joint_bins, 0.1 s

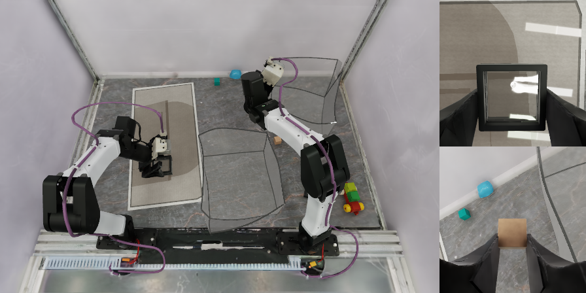R joints 28 108 84 -2 41 35, 511 -135 205, 91 -24 -34, -35 -89 -29, 29. L joints -2 80 50 -51 44 76, 243 203 87, 9 -70 -71, -99 -14 2, 68. Camera -167 -24 966, 49 2 -87, 3 -100 -1

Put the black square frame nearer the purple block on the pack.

127 140 145 120 122 122 0 134 125 123 126 129 136 82
